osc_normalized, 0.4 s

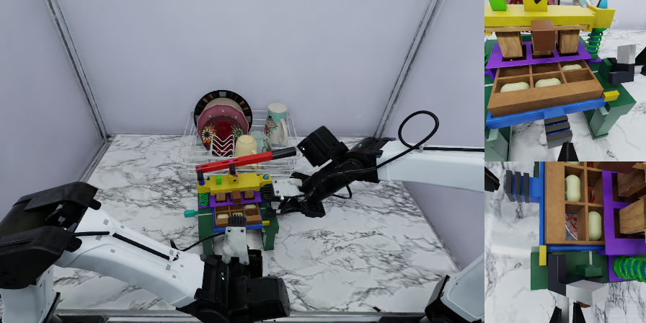R 237 -105 142, 14 53 -84, 97 11 24, 8. L 158 1 116, 93 -14 -33, -12 -99 9, 0. Camera -186 11 652, 77 -1 -64, 0 -100 2

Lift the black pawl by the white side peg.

[0.002, 0.011, -0.001, 0.010, 0.000, 0.001, 1.00, 0.038, 0.028, -0.009, 0.002, 0.014, 0.012, 1.00]
